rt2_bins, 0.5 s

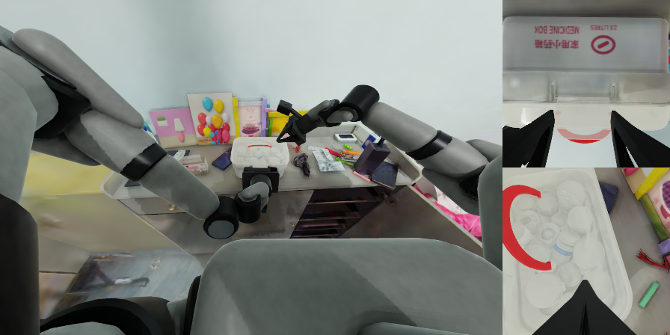R 509 -39 139, 21 67 -71, 97 -25 4, 0. L 393 38 104, 93 -3 -36, 4 100 0, 51. Base. Camera 67 61 452, 69 2 -72, 0 -100 -2

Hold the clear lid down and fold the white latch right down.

0 128 128 128 128 128 128 255 128 127 129 128 128 128 74 128 128 128
